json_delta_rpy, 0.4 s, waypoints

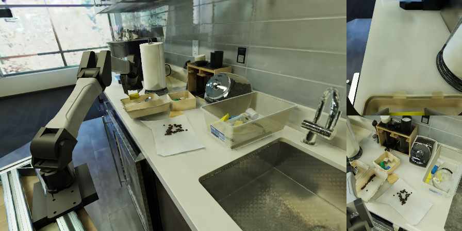R 420 523 69, 18 80 -58, 98 -18 5, 57. Camera 73 -462 418, 47 76 -45, 83 -56 -6

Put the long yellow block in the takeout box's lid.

{"arm": {"position": {"x": -2.9, "y": -4.1, "z": -29.3}, "rotation": {"roll": -2.1, "pitch": 1.9, "yaw": 0.0}, "grip": 0.71}}
